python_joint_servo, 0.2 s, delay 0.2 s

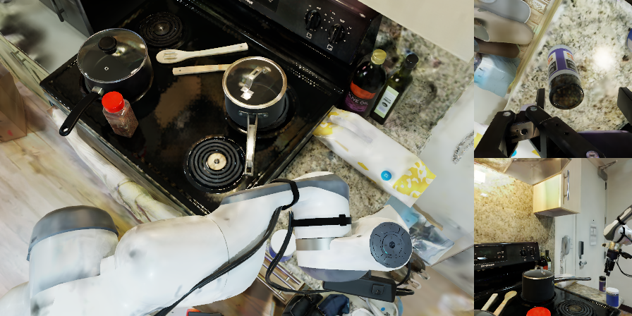R joints 10 1 -59 -128 22 133 -75, 396 -386 68, 25 8 -96, -23 97 2, 76. Camera 77 -267 1003, 40 19 -89, 40 -92 -1
arm.servo_j([0.170, 0.024, -1.027, -2.238, 0.376, 2.328, -1.308])
arm.gripper.move(0.076)

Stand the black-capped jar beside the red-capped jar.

arm.servo_j([0.165, 0.061, -1.029, -2.204, 0.409, 2.316, -1.347])
